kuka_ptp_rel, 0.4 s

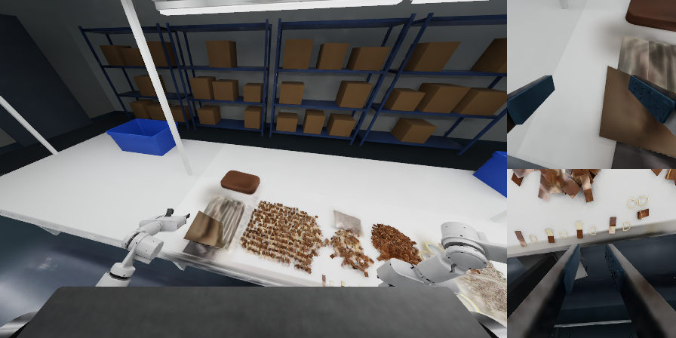R joints -14 17 -25 -115 68 58 69, 190 -517 127, -1 1 -100, -35 -94 -1, 31. L joints -82 -87 110 -115 17 63 -21, 509 416 129, 73 2 -69, 0 -100 -3, 94. Torso joints 297. Base. Camera 59 1 830, 78 0 -63, 0 -100 0

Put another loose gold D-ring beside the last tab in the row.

R: PTP_REL {A1 21.58, A2 14.33, A3 -24.12, A4 -0.19, A5 4.61, A6 -7.83, A7 11.01}
R: GRIP(30.4)
SET_base({forward 0.0, left 0.0, turn_left 0.24})
